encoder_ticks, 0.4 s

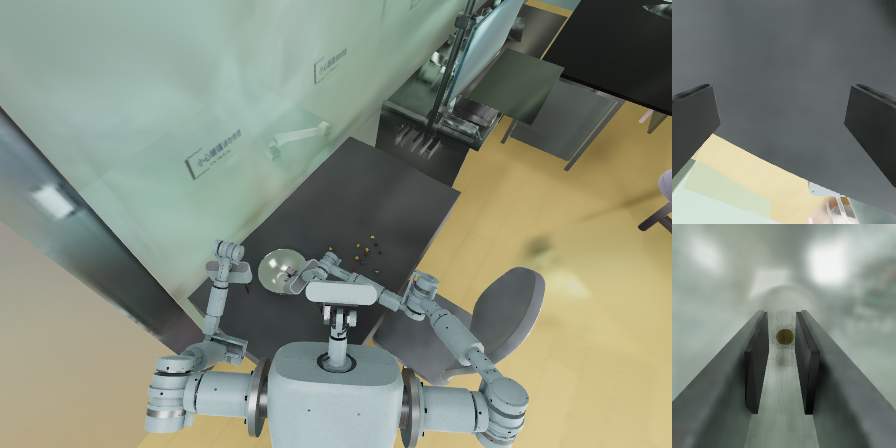R joints 13 109 14 -44 50 50 3, 524 218 51, 29 47 -83, 86 -51 1, 18. L joints -155 -89 101 -112 -6 132 -15, 443 415 110, -4 0 -100, 1 -100 0, 88. Camera -125 16 1444, 56 1 -83, 6 -100 3
2201,3290,2202,1551,2612,2617,2079,18,286,1032,3199,775,1978,3555,1876,88

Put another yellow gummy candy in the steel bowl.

2268,3239,2222,1442,2617,2690,2170,30,286,1032,3199,775,1978,3555,1876,87
